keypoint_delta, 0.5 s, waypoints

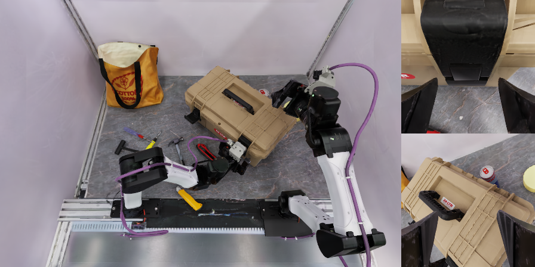R 271 601 469, -6 32 95, 92 40 -7, 82. L 142 843 375, 68 18 71, 72 0 -69, 80. Camera 954, -2 87 49, 100 3 0

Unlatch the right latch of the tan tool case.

R500500500 L499503499502507496496503503
